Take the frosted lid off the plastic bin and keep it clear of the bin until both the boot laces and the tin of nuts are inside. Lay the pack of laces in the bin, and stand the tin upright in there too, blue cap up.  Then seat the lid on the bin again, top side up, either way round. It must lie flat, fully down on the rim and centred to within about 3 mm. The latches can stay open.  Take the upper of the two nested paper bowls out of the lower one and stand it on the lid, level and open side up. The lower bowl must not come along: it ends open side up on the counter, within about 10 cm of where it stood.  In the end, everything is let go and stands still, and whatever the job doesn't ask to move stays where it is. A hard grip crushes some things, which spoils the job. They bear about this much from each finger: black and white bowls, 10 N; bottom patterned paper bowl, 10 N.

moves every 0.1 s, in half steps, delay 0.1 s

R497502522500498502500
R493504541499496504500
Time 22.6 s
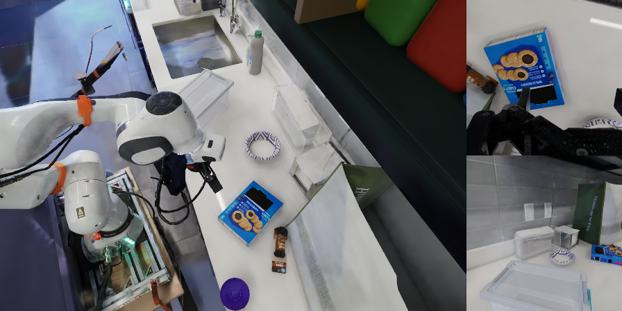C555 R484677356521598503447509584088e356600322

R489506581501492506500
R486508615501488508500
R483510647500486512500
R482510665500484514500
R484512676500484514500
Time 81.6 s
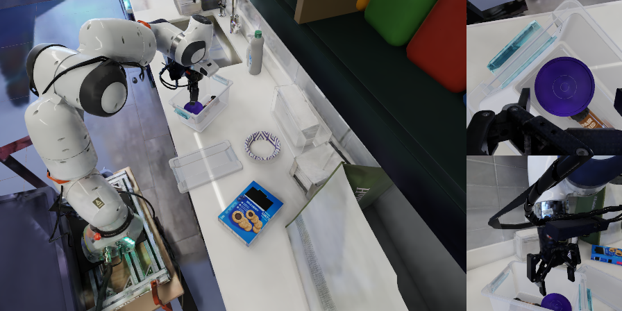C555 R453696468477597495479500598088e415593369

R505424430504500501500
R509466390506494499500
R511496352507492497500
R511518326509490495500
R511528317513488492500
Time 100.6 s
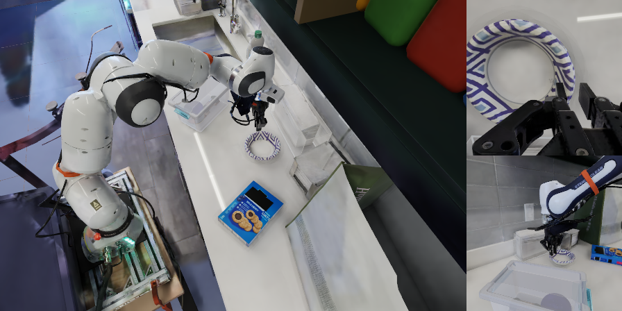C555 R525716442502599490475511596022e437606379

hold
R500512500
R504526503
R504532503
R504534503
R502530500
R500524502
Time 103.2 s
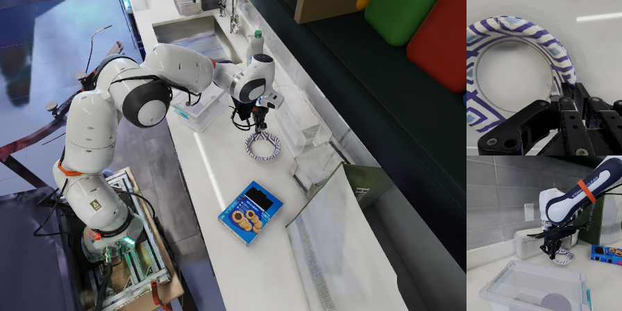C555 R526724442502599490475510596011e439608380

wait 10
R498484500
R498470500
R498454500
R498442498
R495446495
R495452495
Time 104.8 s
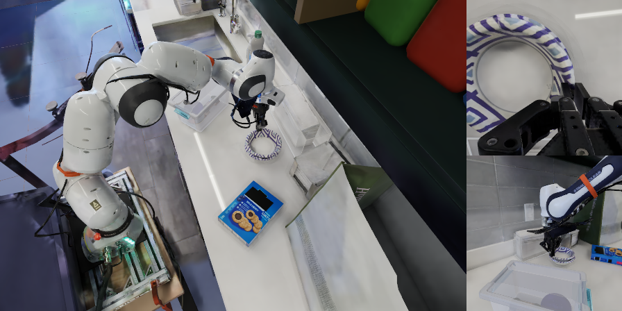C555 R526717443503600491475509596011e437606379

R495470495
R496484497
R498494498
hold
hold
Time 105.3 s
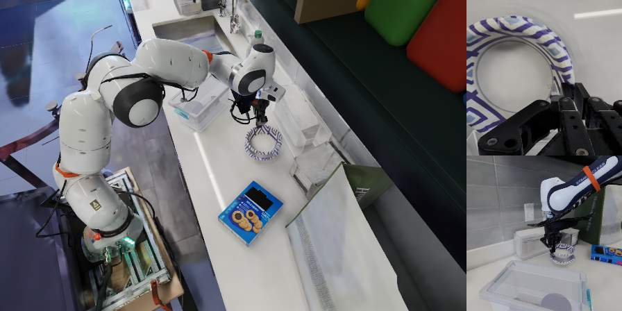C555 R526714442504600492475509596011e436605378

R493478503
R491456509
R483424520
R476398526
R459386540
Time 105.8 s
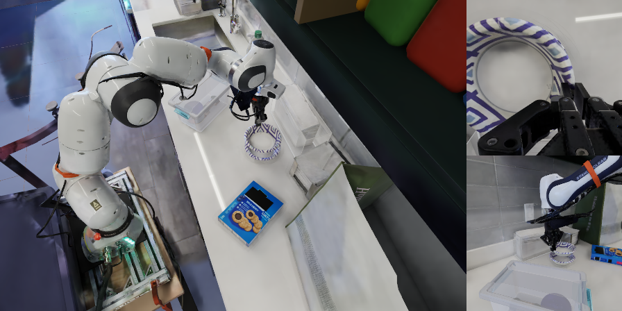C555 R524707443502600490475510596011e434603377

R447386550
R427402565
R413420575
R404444584
R401458588498502500500
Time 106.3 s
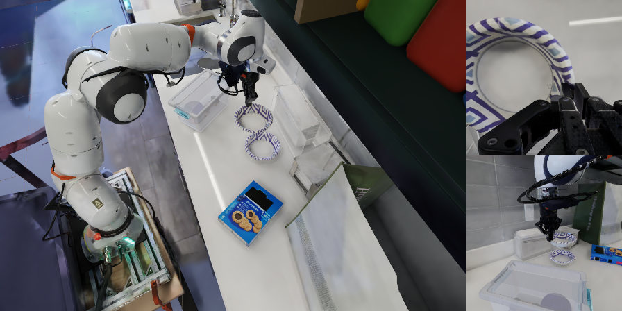C555 R510689454501600491473509596011e427599375

R401472588
R401478588
R401484588
R401488590
R401492590498504498500
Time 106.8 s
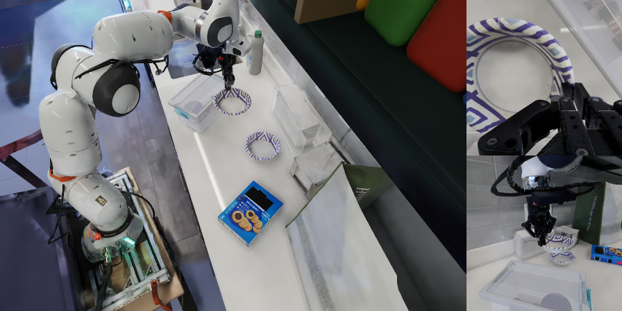C555 R489685471500600492473508596011e422598378

R402498592
R404504594
R406508596
R416512594
R425512591498502498500
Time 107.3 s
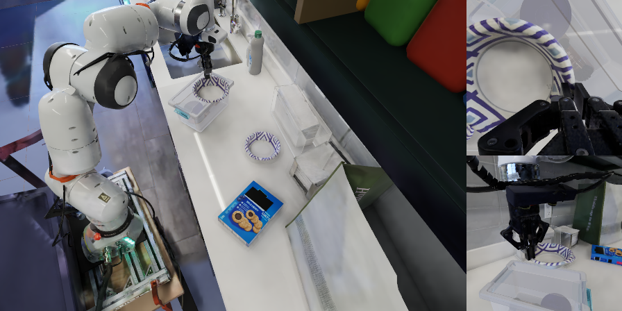C555 R467684486500600493473507596011e418599382

R448510573
R467508557
R490506537496504497500
R506504525496504497500
R513504518497504495500
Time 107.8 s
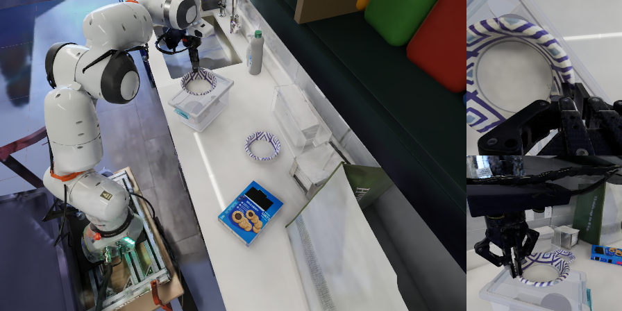C555 R457685495499600493473507596011e417602387

R514504514
R512504512
R512504512
R510504512
R505504509
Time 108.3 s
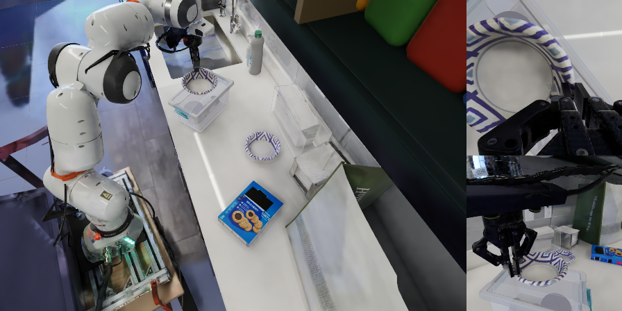C555 R459685496500600492474508596011e417603389

R501504506
hold
hold
R498496498
R499496496
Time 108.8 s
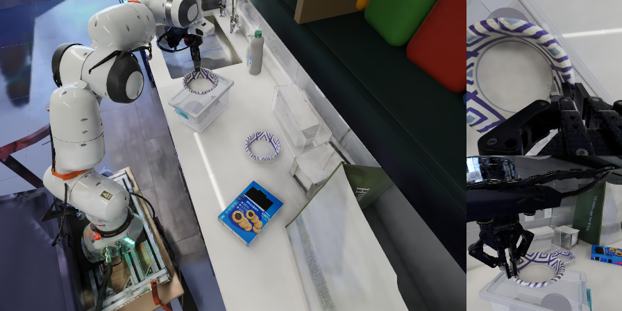C555 R459686497501600491475509596011e418604390

R499498496
R499500496
R499500496
R499500496
R499500496
R499500496
R499500496
R499500496
R499500496
R499500496
R499500496
R499500496
R499510496
R499522496502500500500
R500528498
R502530502
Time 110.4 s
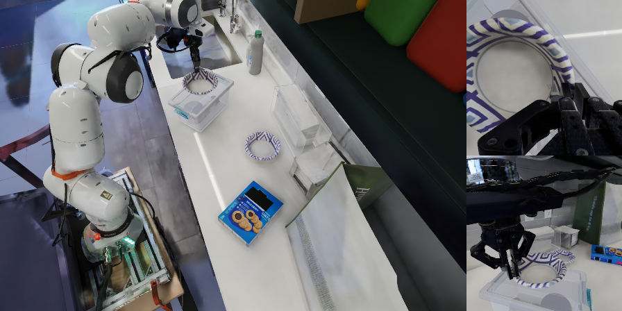C555 R459688496501600490474509596011e417604390

R503522505
R505512507
R507506509504500501514
R507502509506500501514
R507502509506500499511
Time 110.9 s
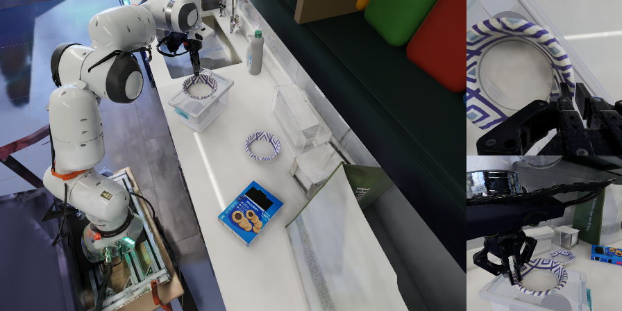C555 R458690495501600490474510596023e417604390

R507502509
R505502507
R504502503
hold
hold
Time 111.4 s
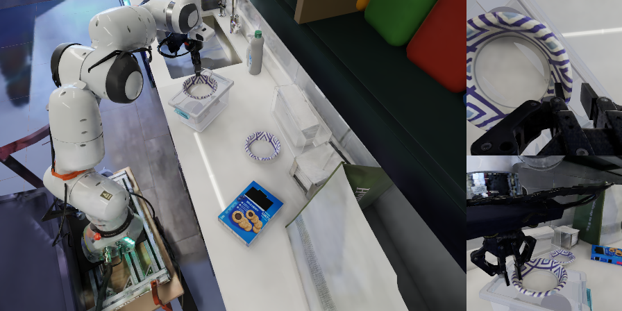C555 R459691496501600493475508596025e417604389

hold
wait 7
R495478503
R495458503
R480446499498500502540
R465442492498500502540
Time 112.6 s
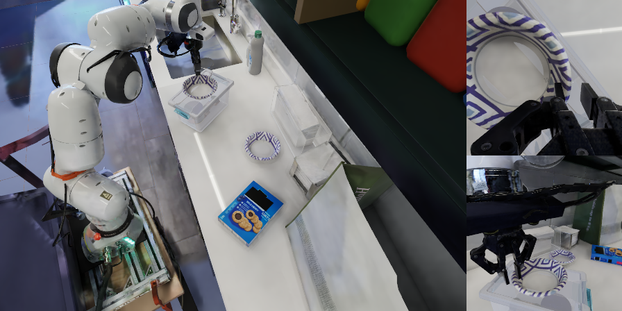C555 R459688496501600494474506596028e417603388

R440450484496500501540
R419460477496500501540
R421476473496502499540
R434486471496506499533
R459492475496506499524
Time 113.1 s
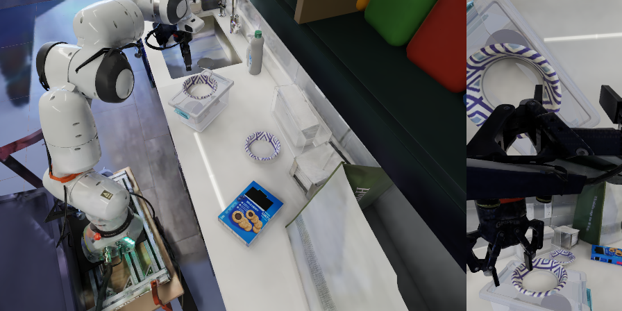C555 R447680495500600494471506596073e413599384

R480496483496506499516
R494500489496506499507
R499502494498508500500
R499502496498508500500
R501500496498508500500
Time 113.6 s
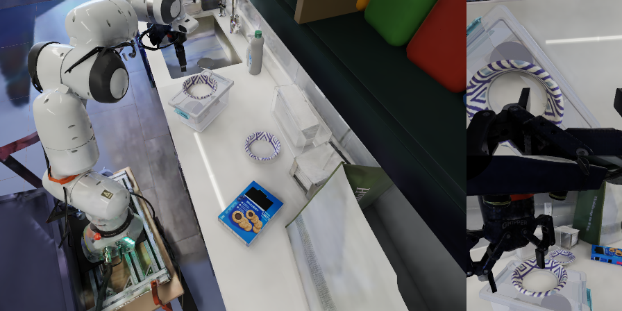C555 R445680493500600493472507596088e412598382

hold
hold
hold
hold
hold
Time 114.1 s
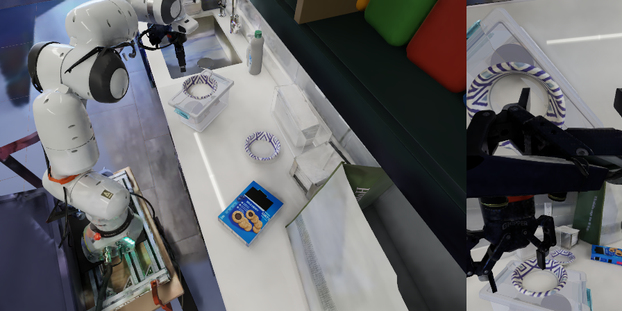C555 R445680492500600493475507597088e412598382

hold
hold
hold
hold
hold
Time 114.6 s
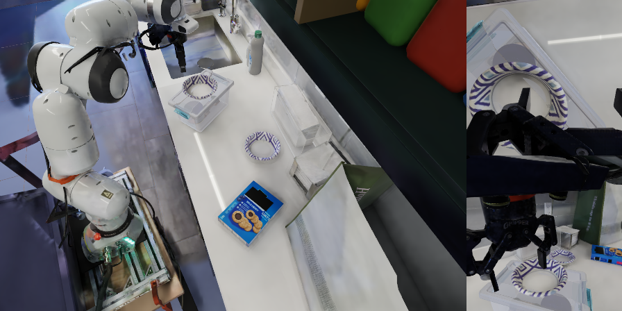C555 R445680492500600492475507597088e412597382

hold
hold
hold
hold
hold
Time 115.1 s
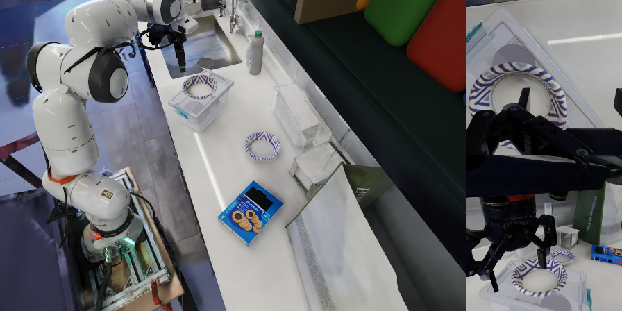C555 R445680492500600492475507597088e412597382

hold
hold
hold
hold
hold
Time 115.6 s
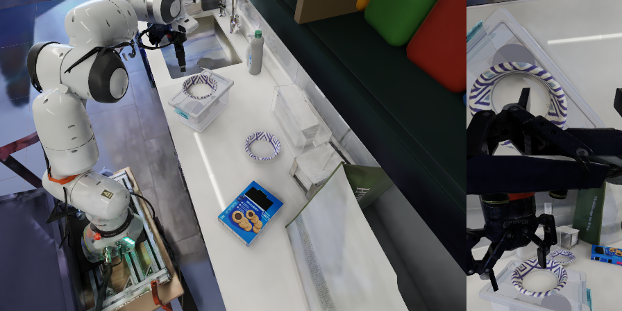C555 R445680492500600493475507597088e412597382

hold
hold
hold
hold
hold
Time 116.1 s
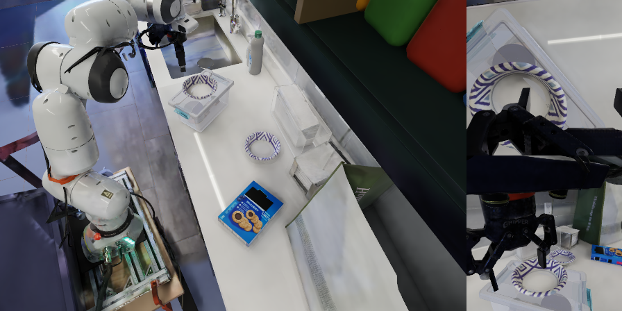C555 R445680492500600493475507597088e412597382

done
